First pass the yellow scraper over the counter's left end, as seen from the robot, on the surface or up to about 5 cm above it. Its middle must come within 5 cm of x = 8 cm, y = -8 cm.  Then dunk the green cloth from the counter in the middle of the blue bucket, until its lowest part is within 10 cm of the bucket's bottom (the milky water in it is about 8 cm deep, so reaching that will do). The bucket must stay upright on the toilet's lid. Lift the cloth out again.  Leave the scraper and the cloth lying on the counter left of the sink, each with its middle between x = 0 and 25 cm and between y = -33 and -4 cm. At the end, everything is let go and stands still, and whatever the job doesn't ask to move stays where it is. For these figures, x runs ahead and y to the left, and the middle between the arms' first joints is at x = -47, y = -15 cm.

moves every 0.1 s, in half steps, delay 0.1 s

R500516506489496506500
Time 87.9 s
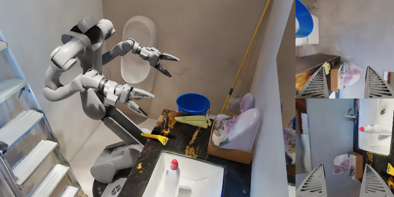C534 R504694513591530470472595512119e365710582 L545701625588534467534406493119e396710677

R501532515479490512500
R503554526466484519488
R501566527458482524488e449490459
R502572535458480526487e452490456
R503570537458480524494
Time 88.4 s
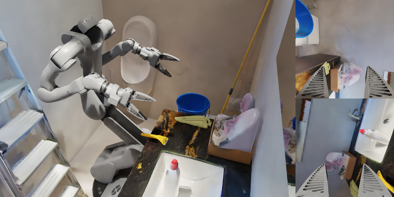C534 R504704516589534471460590484105e358709577 L545701625588534467534406493119e396710677

R505570537456478525489
R503572537456478527493
R502570535456480525489
R504568535458480524493
R504568535458480524489
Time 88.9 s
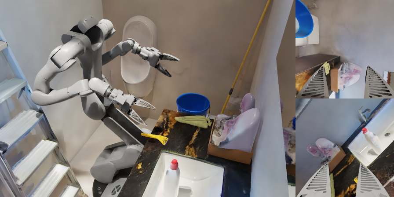C534 R505722524586542470449566445087e352707567 L545701625588534467534406493119e396710677

R505566530456480525493e504506469
R505566530456480525489e510510475
R507564530458480524492
R506564528458480524489
R505562526455480523493
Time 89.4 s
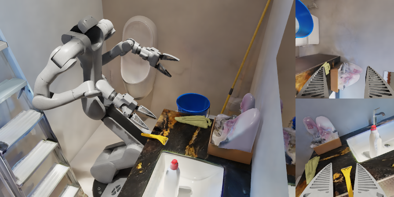C534 R505739532581548467450527418067e352709559 L545701625588534467534406493119e396710677

R505550519464484518492e519512499
R507538512471488515500e517510517
R502522512488494509500
R504506505
hold
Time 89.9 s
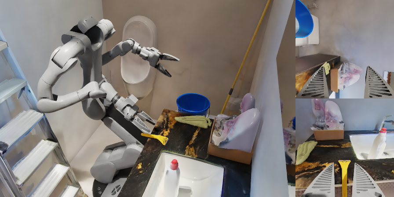C534 R505749536578550464458501409057e356711557 L545701625588534467534406493119e396710677

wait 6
R506516498
R511534496
R512544493500498500491
R514548493500498500491e504502511
R511540490498500501495e506502515
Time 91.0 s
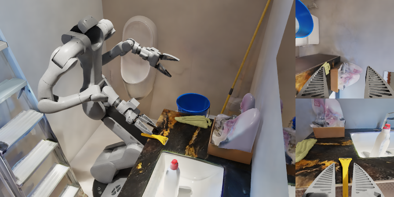C534 R508756536579550465459501409050e357712557 L545701625588534467534406493119e396710677

R507534489
R505526492
R506526493
R505514496499500498460
R502504499499500498460
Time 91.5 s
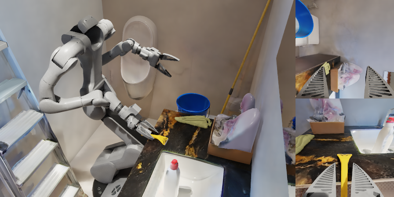C534 R510764534579550464459500409038e358713558 L545701625588534467534406493119e396710677

R501500502500500500472
R499500503500500500482
R499500503500500500482
R498500501500500500482
hold
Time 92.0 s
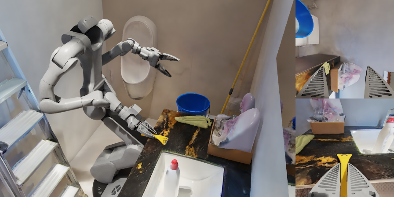C534 R510764534579550464459500409019e359713558 L545701625588534467534406493119e396710677

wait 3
R510480511
R523460521
R551462545502490499490
R570472562501480502490
R587484581501470502490
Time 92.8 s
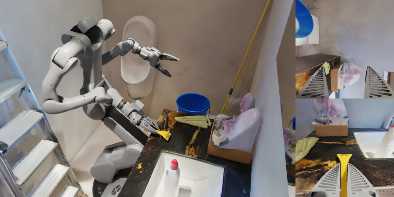C534 R515759540580551467462500407019e364715559 L545701625588534467534406493119e396710677

R600488593503466501490
R605494594501466502490
R606492593500468500490
R604490592500468500490
R601490591501468502490
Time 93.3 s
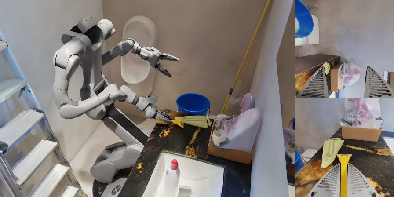C534 R538759564584553492490500400019e386721555 L545701625588534467534406493119e396710677

R580490569501474502490
R563490549500482500490
R534494528500490500490
R513494512
R502498506
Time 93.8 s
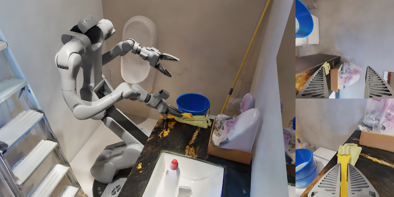C534 R553758576584554505506500400019e403722552 L545701625588534467534406493119e396710677

R500500506
R500500506
R500500506
R501500504
R491500480502502499490
R482498456500506500490
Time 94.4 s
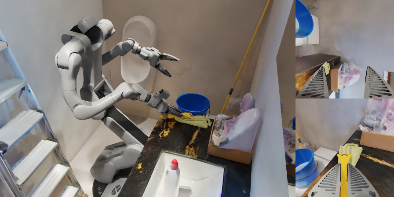C534 R553757577584554506507500400019e402722551 L545701625588534467534406493119e396710677

R465500415500510500490
R453504396500512500490
R445508384499514503490
R444508387499512503490
R446508394499510503490
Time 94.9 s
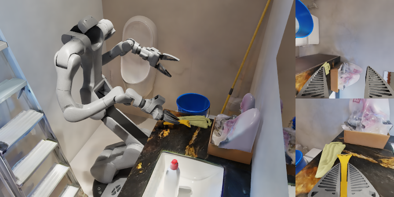C534 R545756554585553498498500400019e393722545 L545701625588534467534406493119e396710677

R449508402500510500490
R463508428500510500490
R471512451501508502490
R481516466e477492483
R485522469
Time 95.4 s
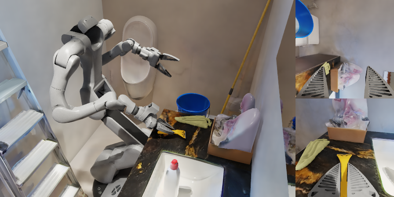C534 R536757536584554493491501400019e383720540 L545701625588534467534406493119e396710677

R489532476
R492534484
R496522489
R495512498
R497504499
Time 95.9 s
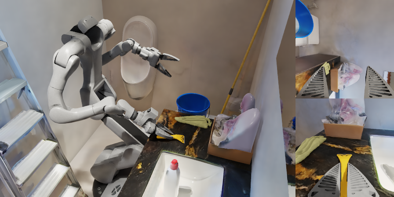C534 R535763532584554492490501401019e380719537 L545701625588534467534406493119e396710677

R497504499
R497504499
R497502499
R496502501
R498502501
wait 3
R500500500498500501532 L503514486512504498500
R500500500500500500532 L509528471524508496500
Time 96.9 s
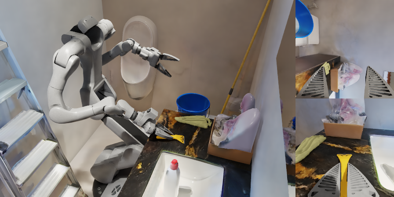C534 R534763532584554492490501401021e380719538 L545701625588535467534406491119e397710678

R499500498500500500527 L512544451537512491500e541514525
R501498497500502500505 L515552441545516490500e551518522
R487480498 L515558437550516490500
R471462502 L517556436549516488500
R446444498 L515556437549518488495
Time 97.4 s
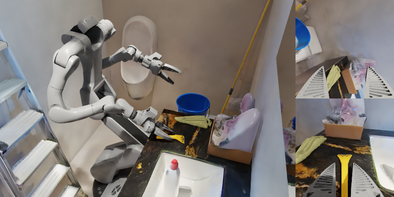C534 R533761532584554491489501401049e378718538 L548713613587539471524414455119e407714680

R427436497 L518556438550518490495
R413438496 L518558440550516490500e547522466
R407446496 L520556439549516488500e539520454
R424464496 L515558435548516491500
R443478502e445470495 L517556436547516489500
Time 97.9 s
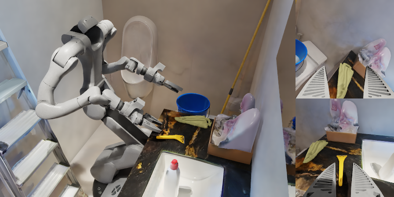C534 R515744530584553491489500401049e365713538 L552728597587543477508441420114e420719675

R469490503e468482495 L520556439549516488496e551514460
R489498498 L522556443550516490500e543510450
R497500497 L516558434548516491500
L518556438547514489500
L520546455540512492500e537502455
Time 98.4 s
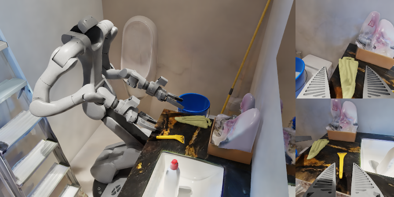C534 R510742531584554491489501401049e359710537 L555743582589543484492481402110e433722666

R501496497 L517534466531510493500e516500456
L504520477515504499500
L500508489
hold
hold
